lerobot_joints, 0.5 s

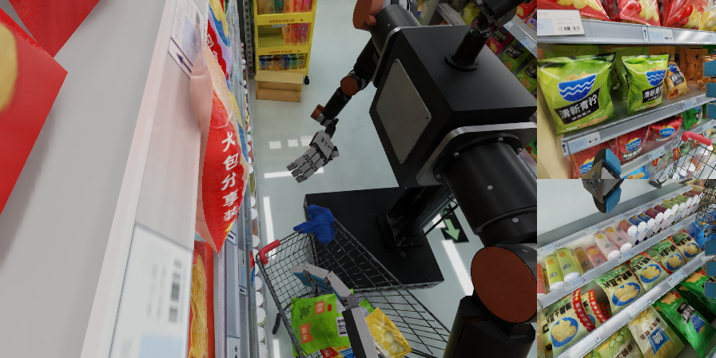R joints 104 -81 -43 -2 -104 -105 -24, 240 -256 -510, 68 -7 -73, -68 -43 -59, 141, tips -101 -34 150, -163 -199 128, -135 -220 124, -105 -236 123. L joints -96 -54 -134 90 -121 -128 -47, 389 483 -137, 92 1 -38, 15 -93 33, 144, tips -105 35 147, -157 205 127, -127 221 126, -95 235 127. Camera 484 542 583, -5 -56 -83, -100 9 0
{"right_j1.pos": 103.7, "right_j2.pos": -80.9, "right_j3.pos": -43.1, "right_j4.pos": -1.9, "right_j5.pos": -103.6, "right_j6.pos": -104.9, "right_j7.pos": -24.1, "right_grip.pos": 99, "right_thumb_x.pos": -101.3, "right_thumb_y.pos": -33.8, "right_thumb_z.pos": 149.6, "right_index_x.pos": -162.8, "right_index_y.pos": -199.0, "right_index_z.pos": 127.9, "right_middle_x.pos": -135.4, "right_middle_y.pos": -219.8, "right_middle_z.pos": 124.2, "right_ring_x.pos": -105.1, "right_ring_y.pos": -236.5, "right_ring_z.pos": 123.0, "left_j1.pos": -96.0, "left_j2.pos": -54.2, "left_j3.pos": -134.0, "left_j4.pos": 89.5, "left_j5.pos": -121.1, "left_j6.pos": -128.4, "left_j7.pos": -46.7, "left_grip.pos": 100, "left_thumb_x.pos": -104.5, "left_thumb_y.pos": 35.4, "left_thumb_z.pos": 147.1, "left_index_x.pos": -157.1, "left_index_y.pos": 204.8, "left_index_z.pos": 126.9, "left_middle_x.pos": -126.8, "left_middle_y.pos": 221.5, "left_middle_z.pos": 126.2, "left_ring_x.pos": -94.6, "left_ring_y.pos": 234.5, "left_ring_z.pos": 126.8}

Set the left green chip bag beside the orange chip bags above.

{"right_j1.pos": 107.0, "right_j2.pos": -79.3, "right_j3.pos": -59.9, "right_j4.pos": -15.3, "right_j5.pos": -99.8, "right_j6.pos": -100.7, "right_j7.pos": -22.8, "right_grip.pos": 100, "right_thumb_x.pos": -101.7, "right_thumb_y.pos": -33.7, "right_thumb_z.pos": 149.6, "right_index_x.pos": -163.1, "right_index_y.pos": -199.4, "right_index_z.pos": 127.7, "right_middle_x.pos": -135.4, "right_middle_y.pos": -219.8, "right_middle_z.pos": 124.2, "right_ring_x.pos": -105.3, "right_ring_y.pos": -236.8, "right_ring_z.pos": 122.8, "left_j1.pos": -96.0, "left_j2.pos": -54.2, "left_j3.pos": -134.0, "left_j4.pos": 89.5, "left_j5.pos": -121.1, "left_j6.pos": -128.4, "left_j7.pos": -46.7, "left_grip.pos": 100, "left_thumb_x.pos": -104.5, "left_thumb_y.pos": 35.4, "left_thumb_z.pos": 147.1, "left_index_x.pos": -157.1, "left_index_y.pos": 204.8, "left_index_z.pos": 127.0, "left_middle_x.pos": -126.8, "left_middle_y.pos": 221.4, "left_middle_z.pos": 126.2, "left_ring_x.pos": -94.7, "left_ring_y.pos": 234.6, "left_ring_z.pos": 126.8}
